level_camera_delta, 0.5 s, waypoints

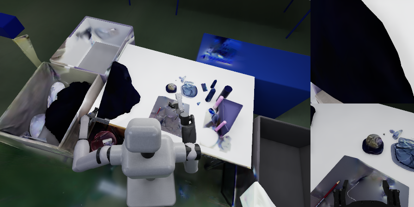R 178 1195 657, -16 59 79, 98 2 18, 70. L -495 1339 659, 0 70 72, -36 67 -65, 0. Camera 1363, 1 88 48, 100 -2 0

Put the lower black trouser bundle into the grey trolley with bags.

L509494495501501499501
